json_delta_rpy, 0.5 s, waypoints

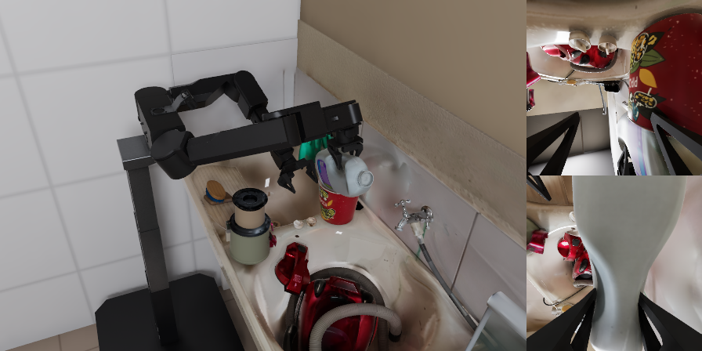R 530 -347 552, 8 -13 -99, 100 -2 8, 52. L 455 -210 395, 18 -89 -41, 98 17 7, 99. Camera -212 -1445 1393, 31 76 -56, 93 -38 0

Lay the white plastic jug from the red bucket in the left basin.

{"right": {"position": {"x": 0.1, "y": -0.1, "z": 0.0}, "grip": 0.11}, "left": {"position": {"x": -1.3, "y": 2.7, "z": 16.0}, "rotation": {"roll": 0.3, "pitch": -0.6, "yaw": 0.6}}}
